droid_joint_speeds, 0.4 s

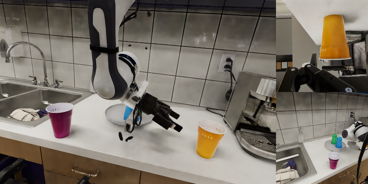R joints -34 28 15 -131 -102 113 153, 451 -353 237, 1 -92 -40, 100 1 0, 87. Camera -15 -265 476, 94 16 -29, 20 -98 9

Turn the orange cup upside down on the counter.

[0.00, 0.10, -0.05, 0.05, -0.08, 0.01, 0.05, 0.00]
